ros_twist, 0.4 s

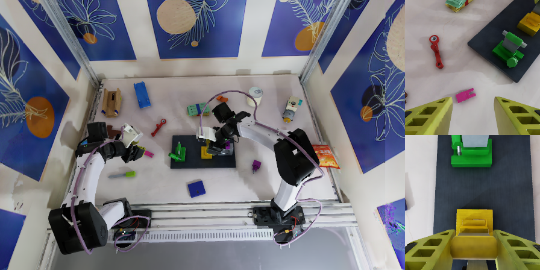R 280 -33 84, 0 53 -85, 100 -2 -1, 35. L 261 249 144, 48 -54 -69, -75 -66 0, 41. Camera -169 -15 949, 51 1 -86, -2 -100 -2

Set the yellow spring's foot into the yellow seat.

right_twist: {linear: {x: -0.001, y: -0.001, z: -0.001}, angular: {x: 0.00, y: 0.00, z: 0.00}}
right_gripper: {position: 0.000}
left_twist: {linear: {x: 0.000, y: 0.000, z: 0.000}, angular: {x: 0.00, y: 0.00, z: 0.00}}
left_gripper: {position: 0.042}
